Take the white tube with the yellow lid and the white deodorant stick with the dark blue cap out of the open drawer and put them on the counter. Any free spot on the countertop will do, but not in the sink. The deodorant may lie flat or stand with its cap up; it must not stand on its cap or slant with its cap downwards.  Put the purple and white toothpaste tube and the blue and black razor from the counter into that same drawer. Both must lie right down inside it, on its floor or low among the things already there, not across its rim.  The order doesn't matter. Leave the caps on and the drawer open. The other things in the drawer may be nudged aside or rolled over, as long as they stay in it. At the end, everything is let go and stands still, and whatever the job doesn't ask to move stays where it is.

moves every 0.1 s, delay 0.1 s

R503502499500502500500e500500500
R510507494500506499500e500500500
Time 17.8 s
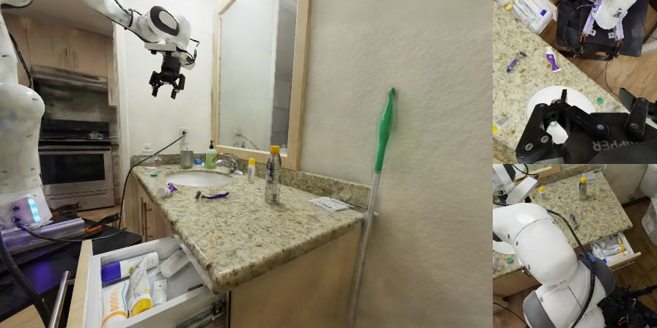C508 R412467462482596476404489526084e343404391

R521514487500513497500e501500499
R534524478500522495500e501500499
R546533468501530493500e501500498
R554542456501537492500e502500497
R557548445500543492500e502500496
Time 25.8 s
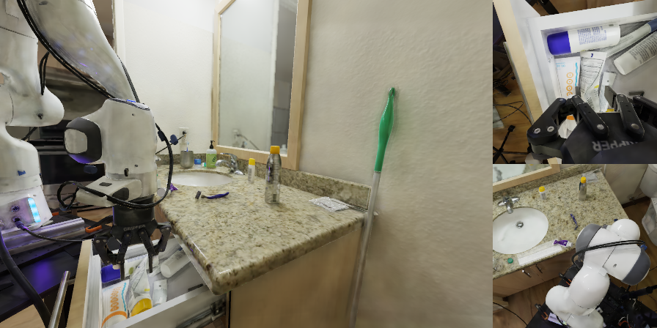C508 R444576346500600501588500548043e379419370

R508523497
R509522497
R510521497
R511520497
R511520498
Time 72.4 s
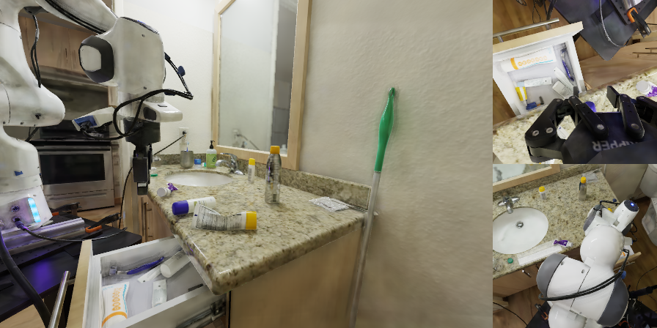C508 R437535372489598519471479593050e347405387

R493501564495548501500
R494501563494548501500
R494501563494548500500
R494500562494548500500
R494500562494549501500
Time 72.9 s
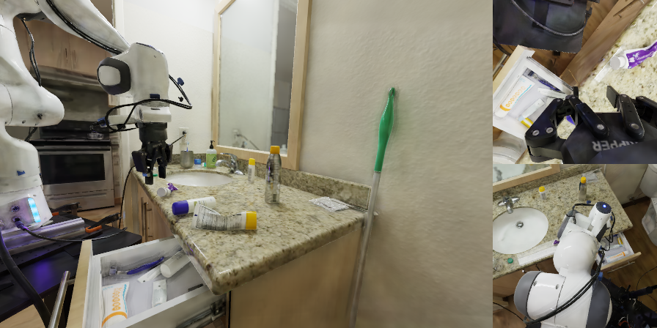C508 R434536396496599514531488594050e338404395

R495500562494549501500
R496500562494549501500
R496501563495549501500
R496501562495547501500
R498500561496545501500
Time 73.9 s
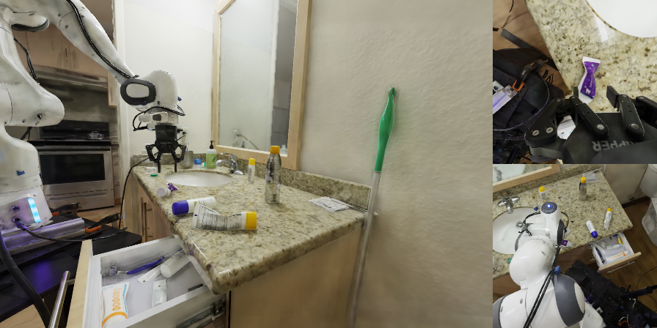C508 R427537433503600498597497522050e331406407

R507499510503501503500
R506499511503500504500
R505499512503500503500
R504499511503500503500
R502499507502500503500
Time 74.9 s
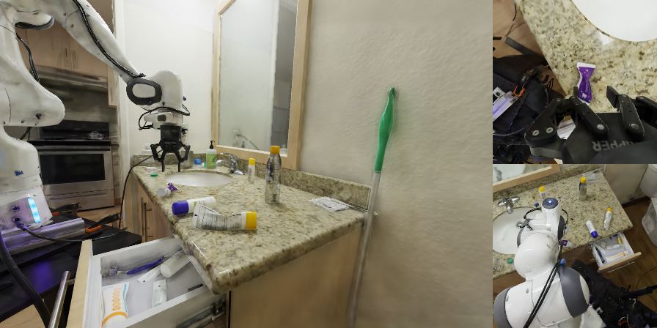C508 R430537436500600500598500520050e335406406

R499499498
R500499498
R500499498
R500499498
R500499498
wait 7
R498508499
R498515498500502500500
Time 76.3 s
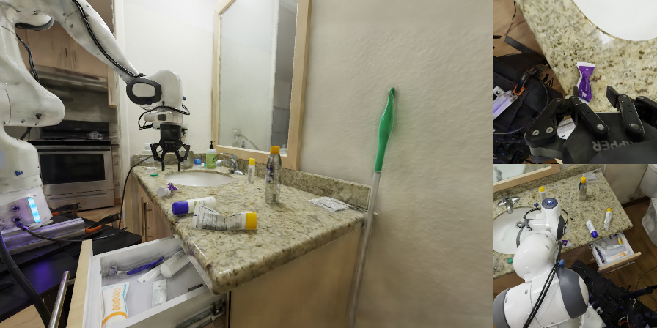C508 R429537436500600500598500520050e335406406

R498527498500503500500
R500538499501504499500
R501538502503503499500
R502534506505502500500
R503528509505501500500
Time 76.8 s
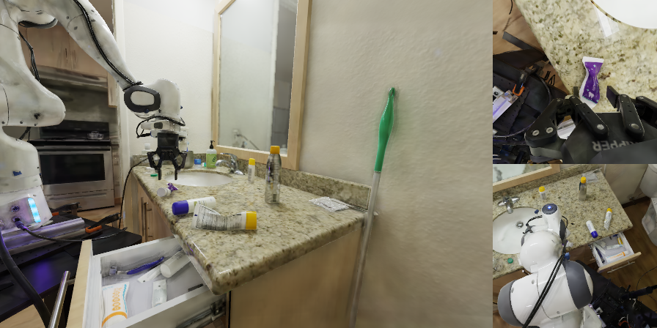C508 R427545432500600495599501517050e341406404

R505524511505501500500
R504522512505501499500
R504521513506500499500
R503515514506500500500
R503511513506500500500
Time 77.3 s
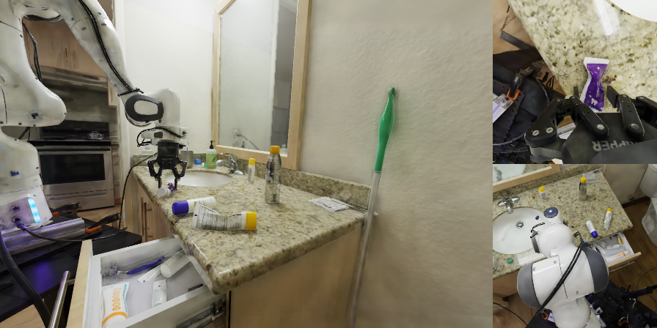C508 R428553431500600495599501516050e352406397

R504506512506501499460
R506503510505500499460
R506502509505500499460
R506502509504500499462
R505502508504500499471
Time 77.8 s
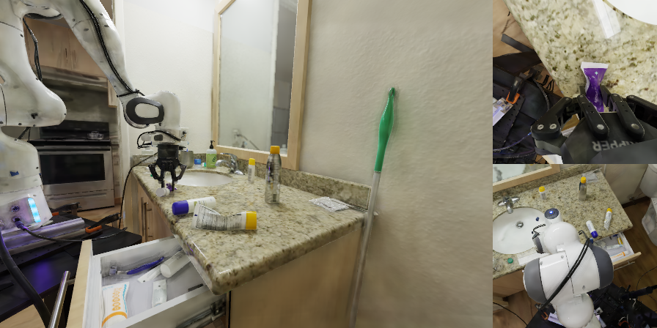C508 R428554433500600497599501516025e355407395

R502503506503500500478
R498504504503500501481
R496506503502500501483
R496505502502500501483
R496506502502500501483
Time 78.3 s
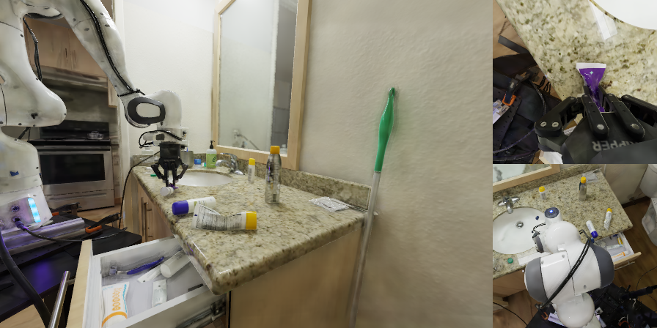C508 R430553434501600498599499516017e355407395

R496506502
R496506502
R496506502
R496506502
R496497502
R496489502
R496477502
R496465500
R496460497497497499490
R497459497496497499490
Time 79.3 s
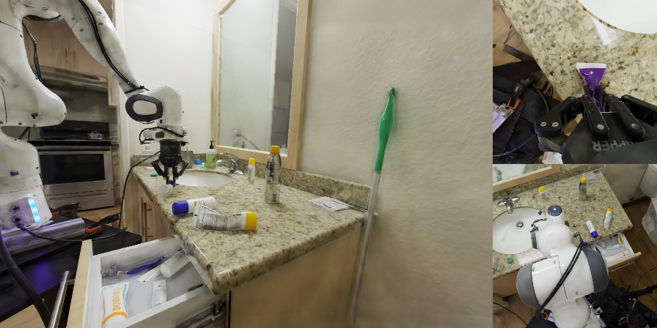C508 R429550435499600503599500513017e350406399

R496468498496497499490
R496478498497497499490
R495487499499497500490
R494492500500497501490
R494494500500497502490
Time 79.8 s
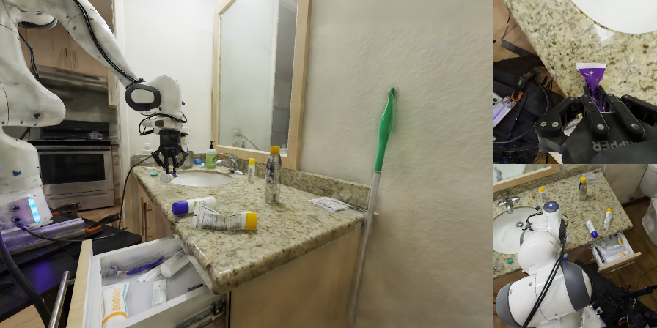C508 R430542434502600500599498513016e339406406

R493495500500497502490
R495495501
R497495501
R499497501
hold
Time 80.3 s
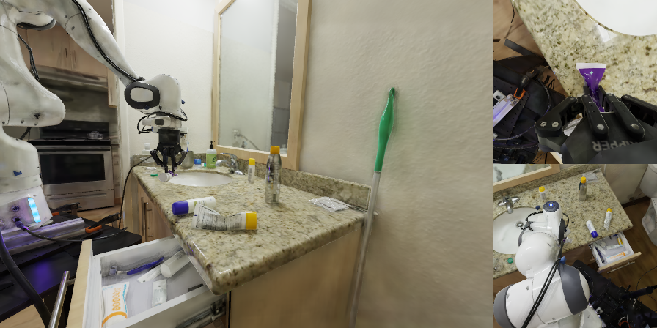C508 R428541435500600500599500516016e337406406

hold
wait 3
R502501493
R504500487500499500490
R510498468500496500490
R514497451500493500490
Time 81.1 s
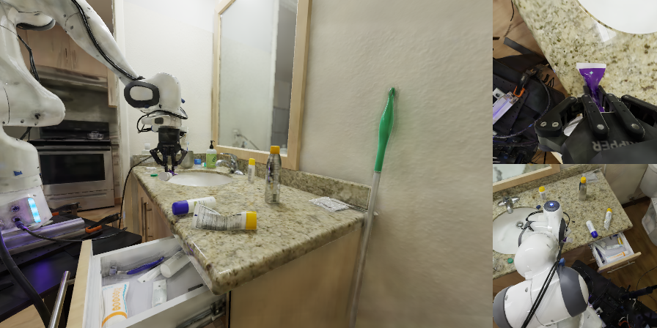C508 R429540433501600500599499517016e336406406

R519495433500491500490
R521495422499490500490
R522494416498489500490
R522495416498488501490
R520496417498487501490
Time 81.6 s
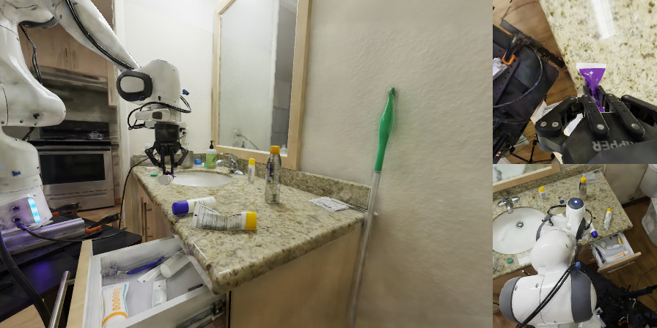C508 R437537407501600501596499528016e338405402

R520497419499486501490
R516499419500487501490
R513500419500488502490
R508505418500488502490
R506508418500488502490
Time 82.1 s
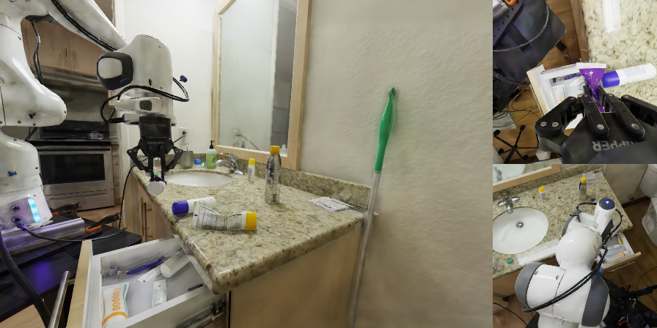C508 R442534375501600500591499542016e344405395

R504524427500489501490
R504537437500490501490
R506554457500492500490
R509565474500494499490
R511572488501496499490
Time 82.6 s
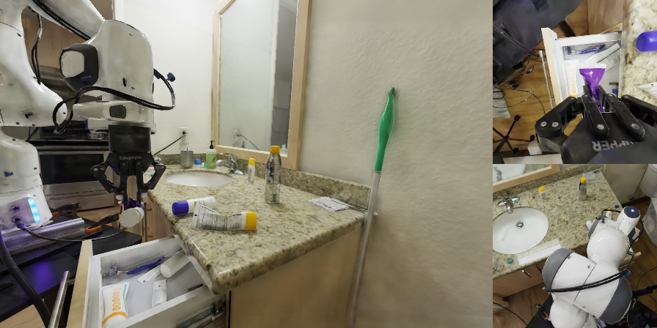C508 R441543350499600499586501552016e353407382

R511575496
R512573500
R513572503
R514559505
R514547505
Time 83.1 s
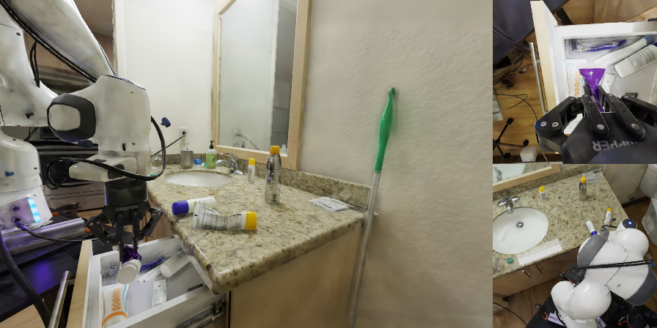C508 R440568347498600500583502555016e368414366

R514535505500501497490
R513527504499501497490
R511523504499501497490
R510522505499501497490
R510521505499501497490
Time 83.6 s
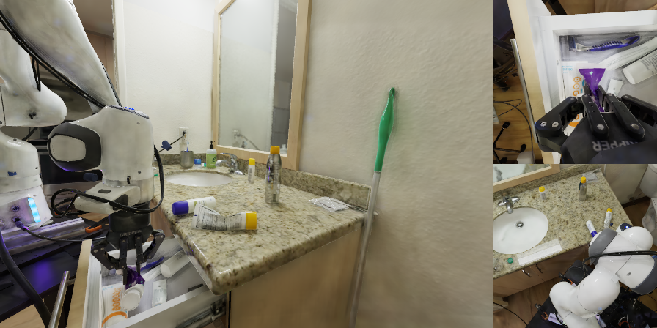C508 R441579347498600501583502555016e377421360

R508521505500501497490
R506518505
R505514504
R504510504500502498515
R505507505499502498514
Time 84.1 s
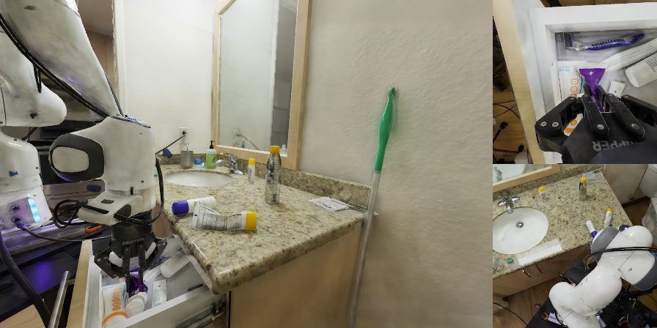C508 R442583347498600501583501556016e380424359

R505505505499502498515
R505505505499501498508
R502506504
R502505503
R501503502
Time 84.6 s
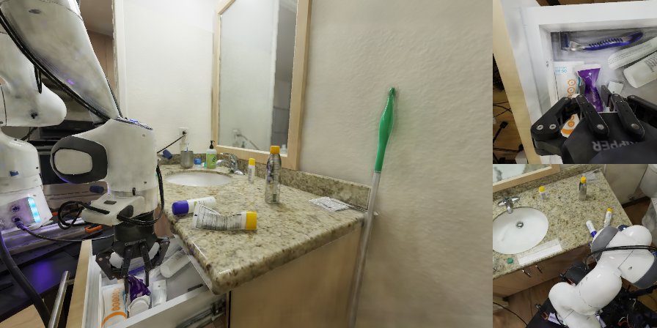C508 R443584348499600500583501555031e381425359

R500502501
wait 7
R499493500
R499487500
R499473500
R499460500
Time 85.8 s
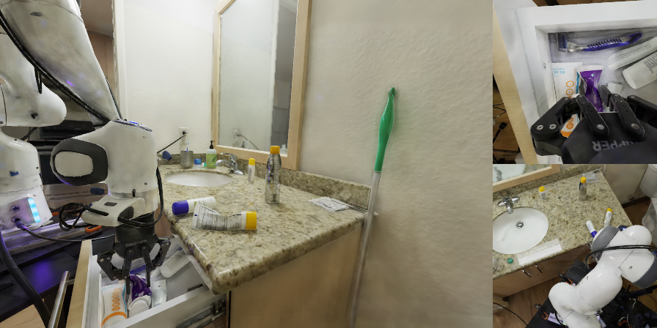C508 R444585348500600500584500555031e381425359

R498439501501500500540
R494422501501499501540
R490410501500498501540
R485404502499497502540
R482409504499497502534
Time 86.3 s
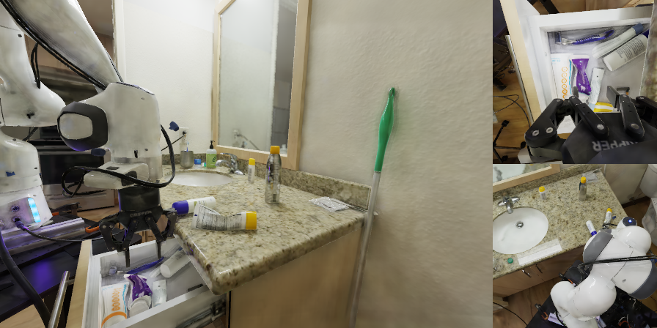C508 R448565347502600501585498552054e370416365

R481415505499497502525
R481436506499497501516
R483453505500497501508
R484474506501497501500
R486488506501497502500
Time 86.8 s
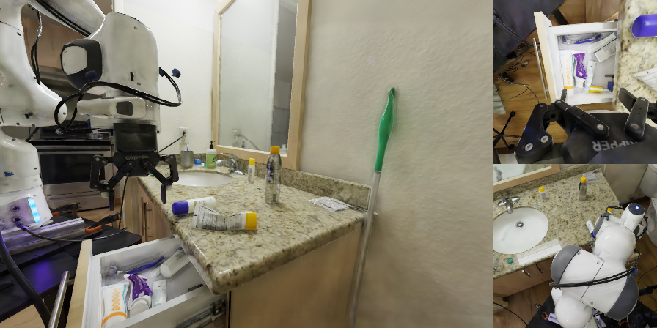C508 R447539347502600499585499553084e354407380

R487495506502497502500
R489497506502498502500
R490497506502498501500
R491496506
R492496505
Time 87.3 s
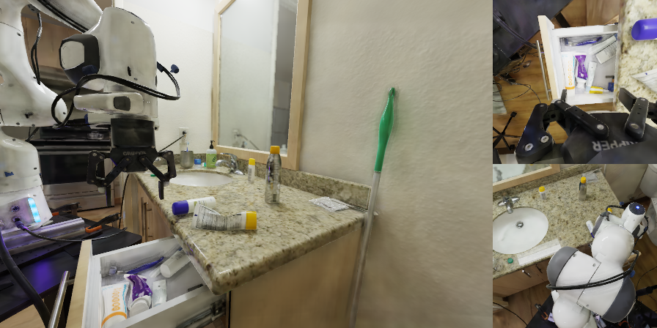C508 R445538347501600500585499553084e353406382

R494495503
R496496502
R498498501
hold
hold
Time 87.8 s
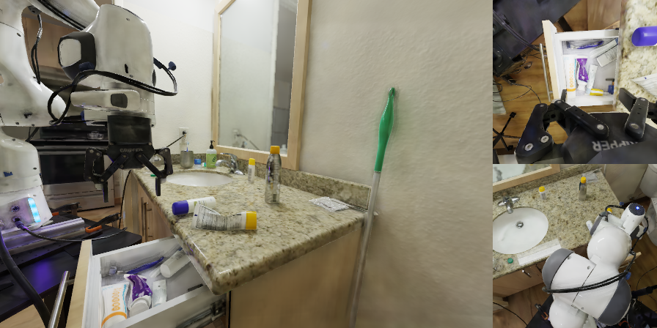C508 R443537348500600500584499554084e351406384

R501501499
R502501499
R502501499
R502501500
R502501500
R502501500
R502501500
R502501500
R502501500
R502501500
R502501500
R502501500
R502501500
R502500499
R502500499
R502499499
R502499499
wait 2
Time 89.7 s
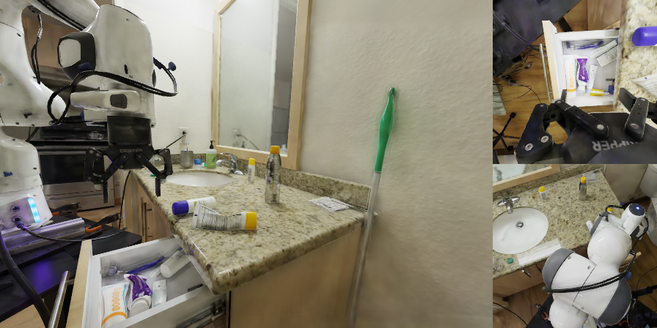C508 R443537348500600501584499554084e351406384

hold
hold
hold
hold
hold
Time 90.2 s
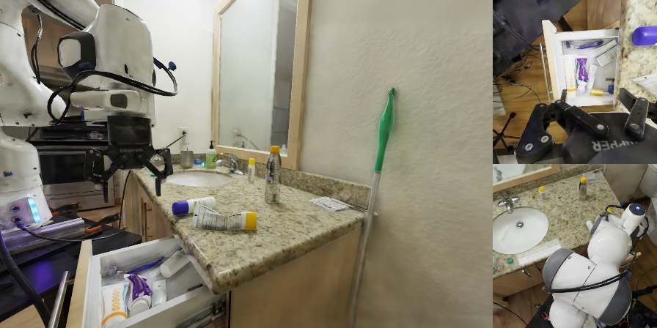C508 R443537348500600501584499554084e351406384

hold
hold
hold
hold
hold
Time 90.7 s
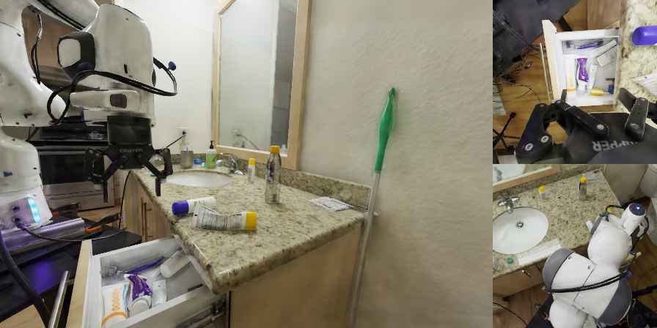C508 R443537348500600501584499554084e351406384

hold
hold
